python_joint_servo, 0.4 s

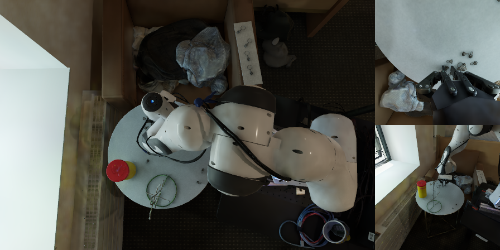R joints 11 45 -12 -121 30 164 34, 536 -41 -69, 0 0 -100, 88 47 0, 25. Camera 370 111 1011, 4 -15 -99, -96 -29 0
arm.servo_j([0.198, 0.786, -0.202, -2.115, 0.528, 2.856, 0.598])
arm.gripper.move(0.025)

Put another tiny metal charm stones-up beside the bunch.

arm.servo_j([0.246, 0.663, -0.188, -2.268, 0.501, 2.895, 0.502])
arm.gripper.move(0.051)
